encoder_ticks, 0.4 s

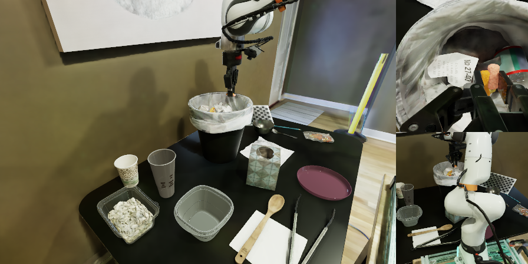R joints -23 28 22 -90 -12 114 -20, 673 -67 319, -1 -1 -100, -36 93 0, 20. Camera 207 601 566, 62 -62 -47, -72 -70 -3
1782,2364,2298,1027,1908,3347,1818,20

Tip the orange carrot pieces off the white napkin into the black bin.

1779,2372,2283,922,1906,3471,1886,0
